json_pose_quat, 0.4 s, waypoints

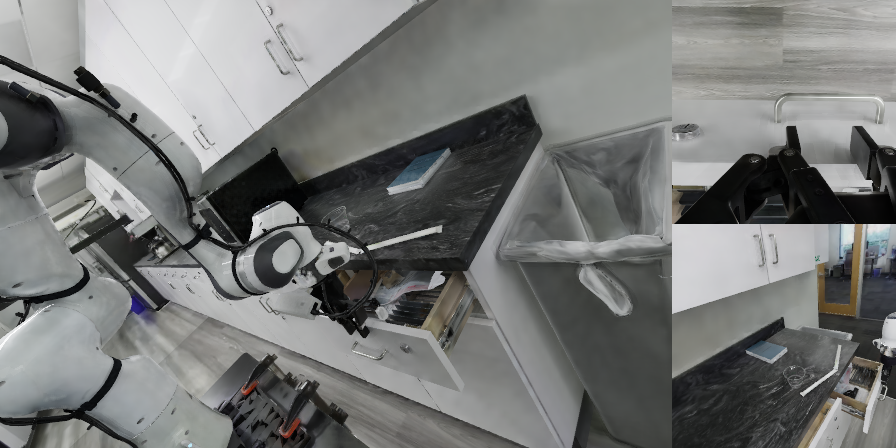R 371 -99 -59, -1 -1 -100, -5 100 -1, 42. Camera 120 -692 382, 50 81 -30, 62 -58 -53
{"arm": {"position": [0.371, -0.099, -0.059], "rotation": [0.004, 0.027, -1.000, 0.003], "gripper": 0.042}}

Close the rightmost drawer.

{"arm": {"position": [0.457, -0.098, -0.071], "rotation": [-0.112, 0.023, -0.993, -0.003]}}
